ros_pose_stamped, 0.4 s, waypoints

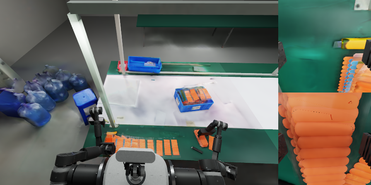R 437 -665 44, -1 0 -100, 12 -99 0, 80. L 472 419 118, -3 -2 -100, 1 -100 2, 80. Camera -81 -24 1310, 66 3 -75, 4 -100 -1
right_pose: {position: {x: 0.4371, y: -0.6654, z: 0.0438}, orientation: {x: 0.998, y: 0.062, z: -0.006, w: 0.001}}
right_gripper: {position: 0.0798}
left_pose: {position: {x: 0.4722, y: 0.4194, z: 0.1180}, orientation: {x: 1.000, y: 0.004, z: -0.014, w: 0.011}}
left_gripper: {position: 0.0800}

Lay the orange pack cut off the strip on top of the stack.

right_pose: {position: {x: 0.4268, y: -0.6993, z: 0.0855}, orientation: {x: 1.000, y: -0.010, z: -0.004, w: 0.004}}
right_gripper: {position: 0.0800}
left_pose: {position: {x: 0.4722, y: 0.4194, z: 0.1180}, orientation: {x: 1.000, y: 0.005, z: -0.014, w: 0.012}}
